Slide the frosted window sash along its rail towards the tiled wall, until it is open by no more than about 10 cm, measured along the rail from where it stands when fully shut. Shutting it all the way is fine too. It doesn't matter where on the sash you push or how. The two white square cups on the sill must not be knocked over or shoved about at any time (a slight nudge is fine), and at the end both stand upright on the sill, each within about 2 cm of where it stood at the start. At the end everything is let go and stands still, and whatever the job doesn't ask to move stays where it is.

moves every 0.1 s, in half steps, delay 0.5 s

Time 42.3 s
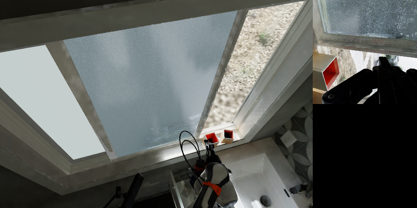C555 R569757373490524597495403524000e506708223

R496492543513500501500
R497490538513500501500
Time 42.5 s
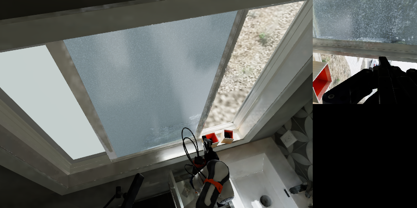C555 R567757377490519598496402519000e508709226

R498492532512500500500
R499492528511500502500
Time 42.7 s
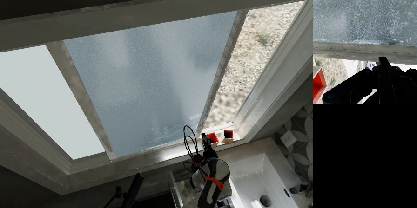C555 R566756381490515598497401515000e510709228

R497494527511500502500
R497492527511500502500
